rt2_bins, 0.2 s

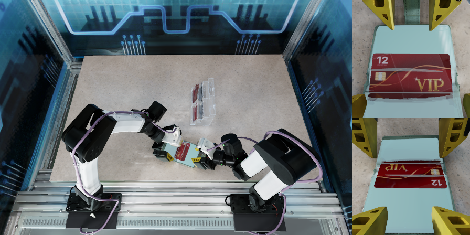R 191 -83 24, 31 81 -50, 94 -34 2, 41. L 221 4 23, -23 -65 -72, -94 33 -1, 93. Camera -169 -12 933, 51 1 -86, 1 -100 -1

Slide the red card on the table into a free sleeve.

0 129 128 128 128 128 128 141 128 128 128 128 128 128 0
